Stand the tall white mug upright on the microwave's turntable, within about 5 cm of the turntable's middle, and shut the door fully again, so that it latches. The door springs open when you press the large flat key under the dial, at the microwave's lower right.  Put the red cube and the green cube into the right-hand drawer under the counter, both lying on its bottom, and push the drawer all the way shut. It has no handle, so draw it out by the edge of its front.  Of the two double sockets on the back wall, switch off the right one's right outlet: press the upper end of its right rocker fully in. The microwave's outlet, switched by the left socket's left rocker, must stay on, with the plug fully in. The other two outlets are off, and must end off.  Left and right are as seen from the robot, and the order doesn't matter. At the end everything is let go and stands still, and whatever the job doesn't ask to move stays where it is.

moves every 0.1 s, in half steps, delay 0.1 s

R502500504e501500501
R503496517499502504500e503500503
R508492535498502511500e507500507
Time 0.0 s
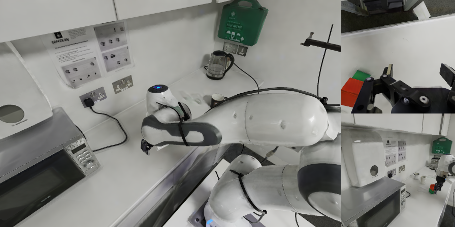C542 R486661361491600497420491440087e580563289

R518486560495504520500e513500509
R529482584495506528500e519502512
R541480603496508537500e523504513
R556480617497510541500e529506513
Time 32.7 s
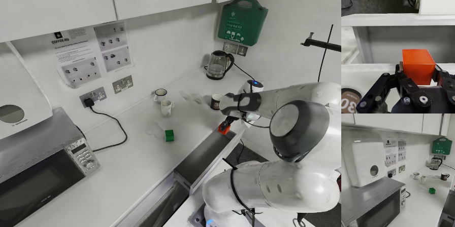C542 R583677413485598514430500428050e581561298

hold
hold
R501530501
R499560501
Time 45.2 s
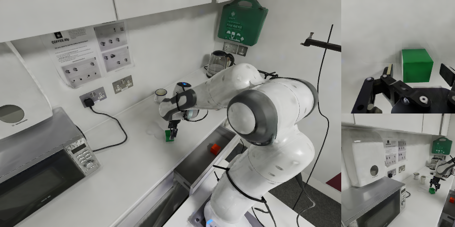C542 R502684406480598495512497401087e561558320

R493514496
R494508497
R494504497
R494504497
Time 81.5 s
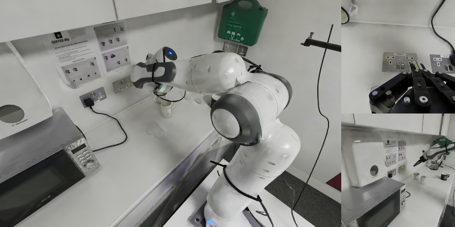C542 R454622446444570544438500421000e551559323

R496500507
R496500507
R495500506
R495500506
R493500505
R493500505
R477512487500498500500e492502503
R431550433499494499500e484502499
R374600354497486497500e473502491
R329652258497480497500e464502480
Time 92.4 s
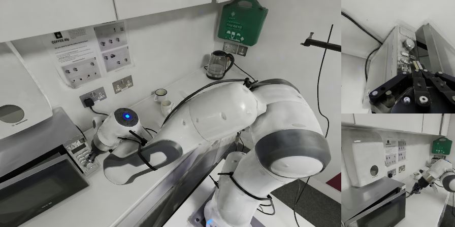C542 R419643345440579513479500402000e560558307

R470380483490506455500
R436402484490512452500
R406454481491516459500
R386500482493518466500
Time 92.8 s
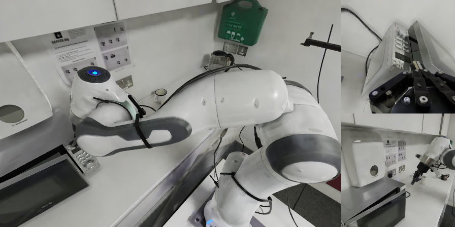C542 R418619341456589509478499402000e561558306

R386534485495516470500
R399548488495516476500
R426540494496512480500
R442532492498512485500
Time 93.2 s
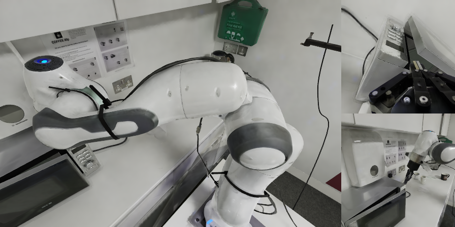C542 R405618339466594508472498404000e545559312

R454526490499510486500
R460524487501510487500
R464526486500508489500
R467528486500508489500
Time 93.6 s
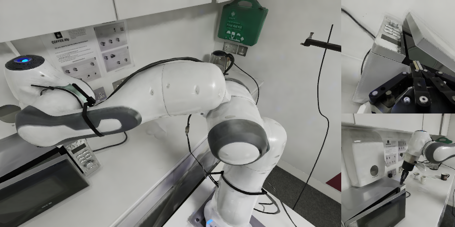C542 R399619339469595508470498405000e538561315

R470530486500508489500
R471530487502508489500
R473530486502508489500
R477530487501506490500
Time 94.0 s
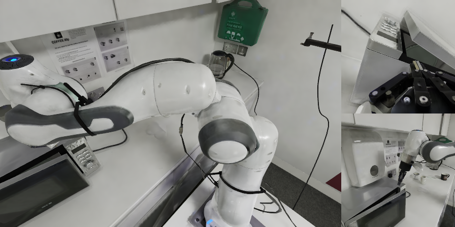C542 R395619338472596507468498405000e533563316

R481530488502506491500
R488530492502506491500
R493530490502506491500
R495528490502504491500
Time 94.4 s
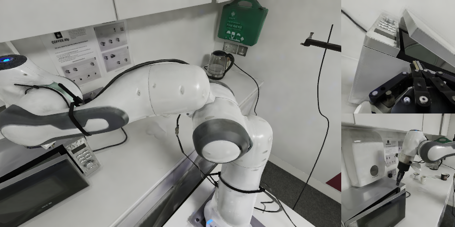C542 R393619337473596507467498406000e530564317

R495528490503504494500
R494526492503504494500
R497518494
R499510499
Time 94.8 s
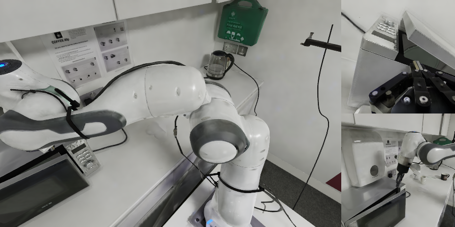C542 R393622336475597509465500406000e528564318

hold
R503496503
R503494503
R504496501
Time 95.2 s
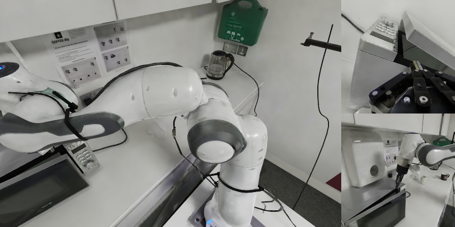C542 R392623336476597509465500406000e527565318

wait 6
R504522501
R506544500
R504564498
R500574500
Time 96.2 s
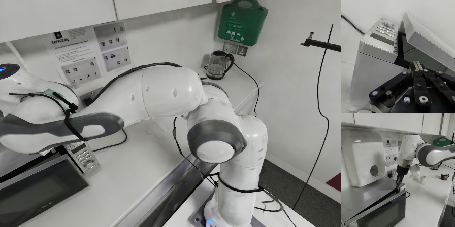C542 R393625336478597509465500406000e527565318

R504562493
R511548485
R516526477
R523510467500500506500
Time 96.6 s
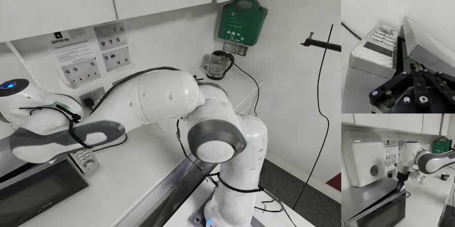C542 R394634335479597508465500406000e527565318

R531498452502500507500
R537494442502500507500
R545494427500500506500
R550496416500500506500
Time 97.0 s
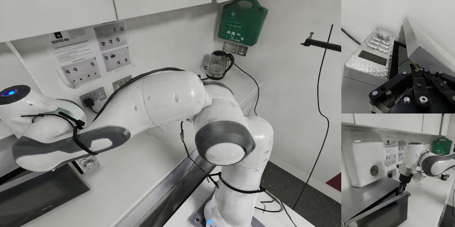C542 R398635329479597509466501406000e531563315

R545496425499502507500
R544498420499502507500
R542500416497502506500
R537500422497502506500
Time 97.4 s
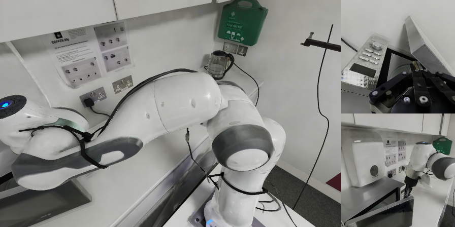C542 R404635318478597510466502406000e537561311

R532500415496502507500
R530500411496500507500
R525500417496500507500
R522500411495500506500
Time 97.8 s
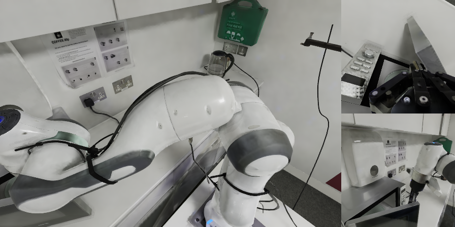C542 R409635307478597510466502406000e542560308

R518500407495502506500
R514500417496502504500
R509500410496502504500
R509500408
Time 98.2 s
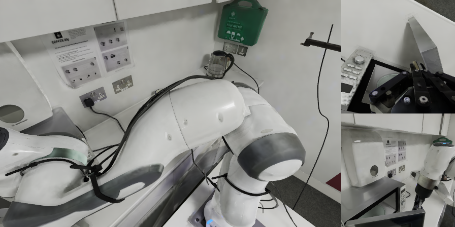C542 R411635294478597510466501406000e544559306

R505500418
R501498414
R495498411
R490498420
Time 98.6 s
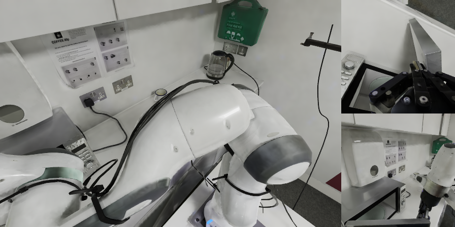C542 R413635282477597509465500406000e544559305

R481498412
R474500408
R470500415
R465502411
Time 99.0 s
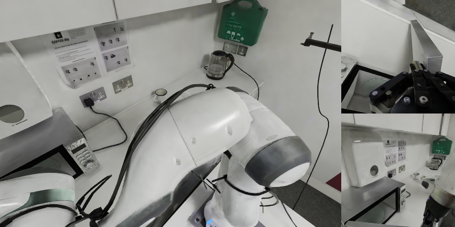C542 R413634270475596510465501406000e542560304

R460500408
R457500408
R454500408
R454498414
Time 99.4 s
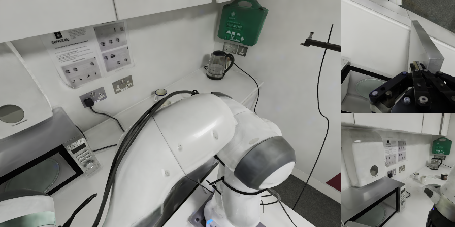C542 R410634259475596510465501406000e535562303

R456494421
R477464460
R500436497
R524430533500510503500
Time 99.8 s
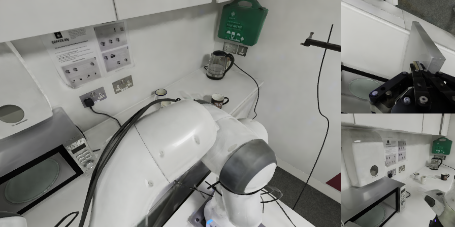C542 R407633251476596510465501406000e529565302

R543436554503516506500
R559450563505522507500
R574468571506528508540
R579482576506534511540
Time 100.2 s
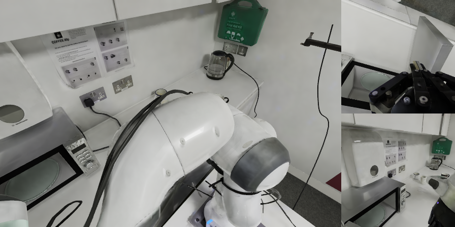C542 R410623257474595515458502409001e535562302

R578492575506534511540
R578494578508536512540
R577494579506536514540
R571494576506534514540
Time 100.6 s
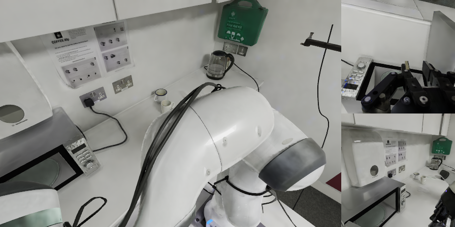C542 R420621268473593524443505418035e547559301

R571494579508534515540
R570492581509534517539
R565492577509534517530
R565490580511534515521
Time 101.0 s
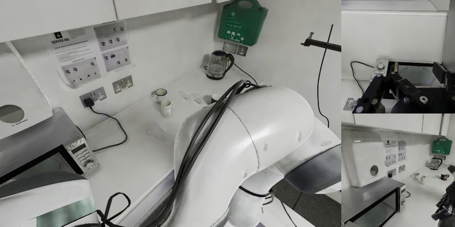C542 R429620279472590533430504429071e559558300

R567490578511534515512
R562490574511532515500e584512474
R547492555508522512500e566512476
R541492546507518510500
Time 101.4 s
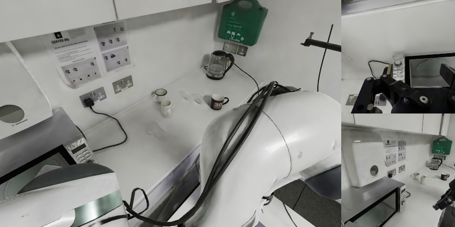C542 R437619288473587541420503441087e568559299

R537494537506516508500
R532496533506516508500
R528496529505514507500
R522496523505510507500
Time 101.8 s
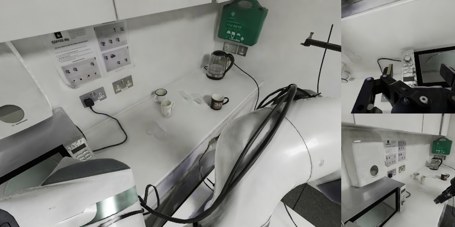C542 R442618295475585547414502450087e575560297

R519496518505508507500
R518494516505508507500
R515494516504508504500
R515494516504508504500
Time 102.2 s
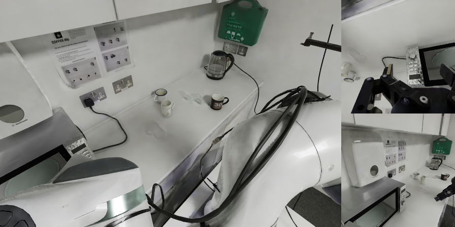C542 R445617298475583549411501454087e578561296

R510496512504506504500
R507496507
R504498501
hold
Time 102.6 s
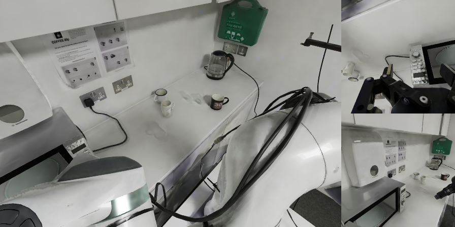C542 R447617300476582551410501457087e579561295

hold
hold
hold
hold
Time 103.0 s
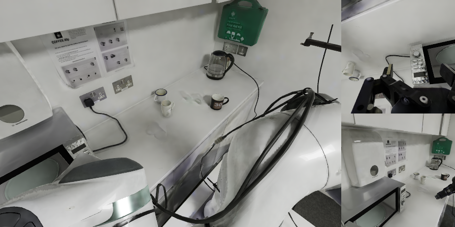C542 R447617300476582552410501457087e580561295

hold
hold
hold
hold
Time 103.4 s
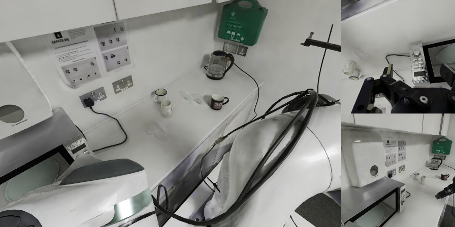C542 R447617300476582552410500457087e580561294

hold
R493502510499502501500e496498502
R483504542501508501500e483496503
R471510593507518504500e466492507
R458518652513530507500e444486514
R450532707516540506500e420482524
R451546754519548506500e400478538
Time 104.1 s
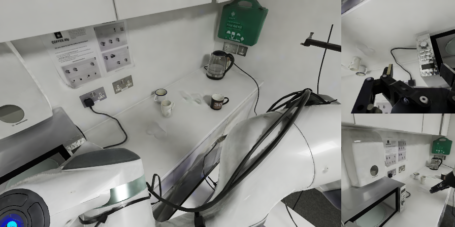C542 R446616311478578558407500464087e578561294

R463560790523554505500e383478553
R471552711516538504500e406484546
R490560723517538502500e405488556
R515564746521540503500e405494567
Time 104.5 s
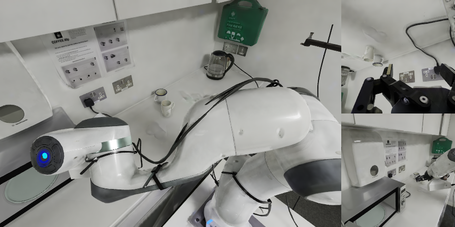C542 R443623355494569572400500491087e565559299

R547572794530546503500e400498582
R537564725520534502500e421500568
R559582728520534499500e420506581
R581590728521532498500e424510591
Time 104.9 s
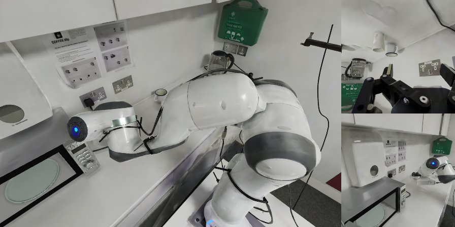C542 R449629390508559580401499511087e555558306

R612596748525534496500e426516603
R585580685517524497500e442516580
R596590673515520495500e447520584
R601586653517518494500e454522582
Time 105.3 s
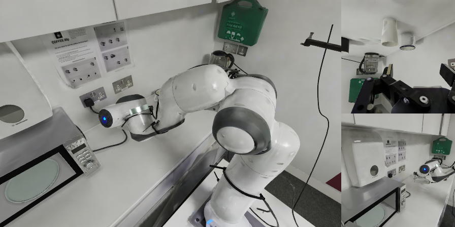C542 R468642426525549584404499529087e546559319

R614586654517516494500e461526586
R617590641511514494500e468526585
R599584611507510495500e476524576
R559562571504506496500e481520556
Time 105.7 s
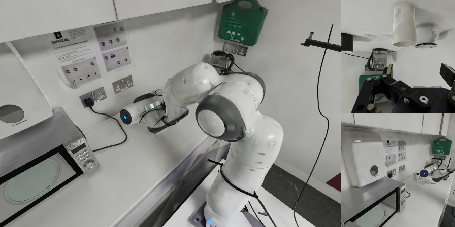C542 R487653448534541585407499538087e542562329

R520536537e484514535
R494518516
R483506509
R483504509
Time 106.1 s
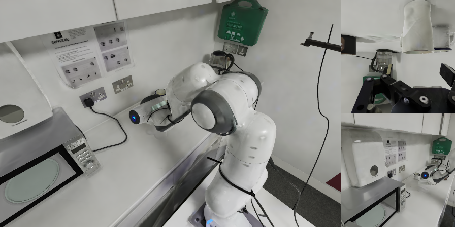C542 R494659454537540584408500540087e541563334

R485504508
R486506509
R488508508
R490508507
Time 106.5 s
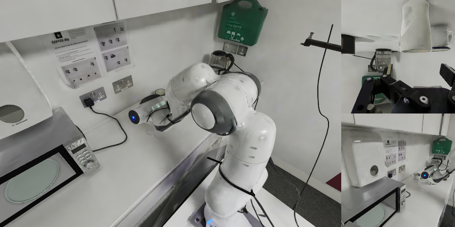C542 R493658454536539584408500540087e541563334

R495506506
R499504504
hold
R504498501
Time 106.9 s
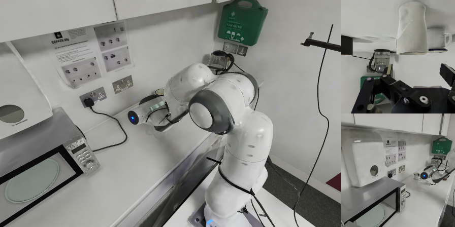C542 R492660455536540585408500539087e540564335

R504496498
R504496498
R503496497
R503496497
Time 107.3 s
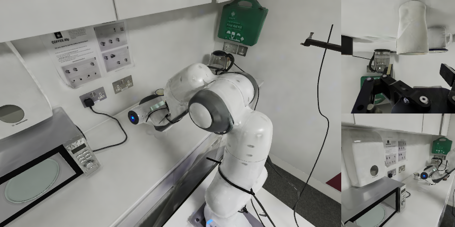C542 R492660455536539585408500539087e539564336

R503496497
R503496497
R503496497
R509520508
R513544518
R517566526
R515578531
R511578529
R502556524
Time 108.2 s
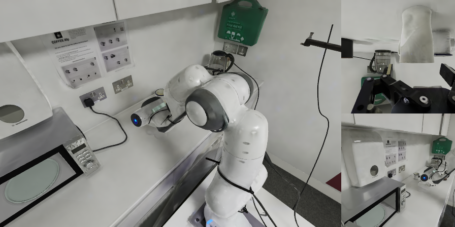C542 R495666457537538585408501540087e538566339

R497546524
R497538524
R498536523
R499534521
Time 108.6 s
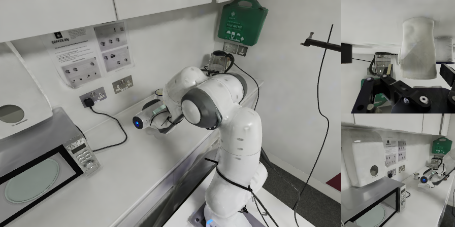C542 R496671459537538585408501540087e535568342

R499534518
R499532518
R498534517
R499534518
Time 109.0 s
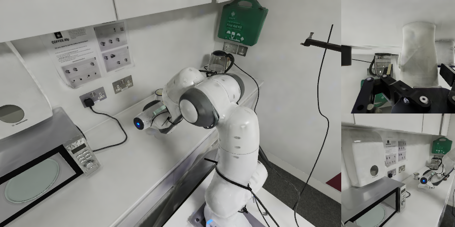C542 R496674461537537585408501540087e534570345

R499530516
R498526514
R496520510
R495518509
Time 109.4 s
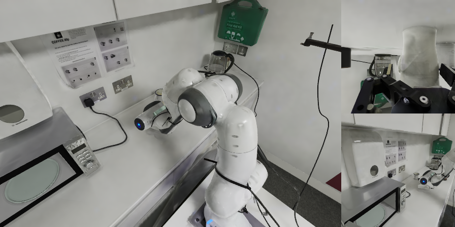C542 R497676462538537585408501540087e534570346

R495516509
R495516509
R498514509
R497510506
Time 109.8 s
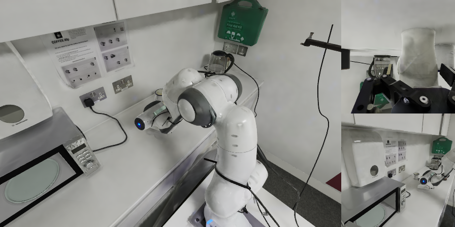C542 R496677463537538585408501540087e533571347

R499506501
hold
R497498497
R497498497
